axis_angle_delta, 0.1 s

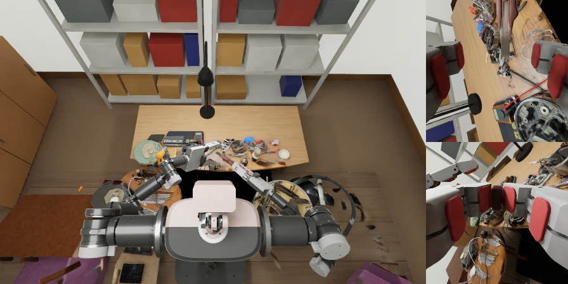R 432 -146 190, 72 65 -25, 22 -55 -80, 18. L 513 -23 183, 46 -61 -65, -61 32 -73, 106. Camera -88 9 1494, 46 -1 -89, 0 -100 1

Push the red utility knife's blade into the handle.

right position: 0.0 0.0 0.0
left position: 0.3 0.0 -0.2; rotation: -0.99 -0.16 -0.05 0.5; gripper: 6.6
